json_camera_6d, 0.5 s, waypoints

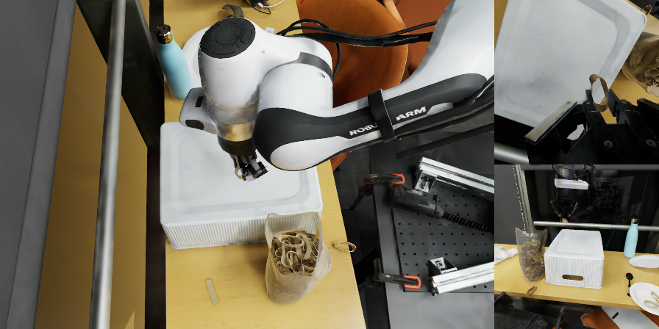R -7 9 784, 5 48 88, 53 73 -43, 27. Camera 985, -1 -44 -90
{"arm": {"position": [-0.007, 0.009, 0.784], "rotation": [0.845, -0.488, 0.218, 0.532, 0.729, -0.430], "gripper": 0.027}}

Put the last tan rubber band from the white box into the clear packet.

{"arm": {"position": [0.086, 0.145, 0.721], "rotation": [0.928, -0.339, 0.154, 0.367, 0.765, -0.529], "gripper": 0.000}}
